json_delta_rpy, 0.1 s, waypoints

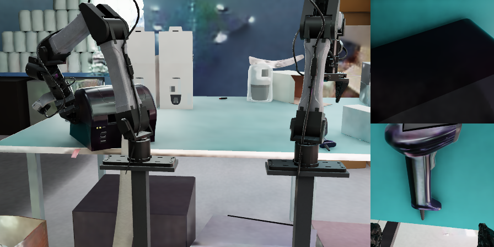R 315 -341 152, -1 1 -100, 12 -99 -1, 72. L 248 519 102, 54 -13 -83, 77 49 42, 94. Camera -1106 -31 369, 97 11 -21, 12 -99 -1

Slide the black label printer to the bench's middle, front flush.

{"right": {"position": {"x": 0.1, "y": 0.4, "z": 0.0}, "rotation": {"roll": -0.1, "pitch": 0.6, "yaw": 0.4}, "grip": 0.77}, "left": {"position": {"x": 13.2, "y": -26.6, "z": 5.9}, "rotation": {"roll": -3.3, "pitch": -4.4, "yaw": -3.1}}}
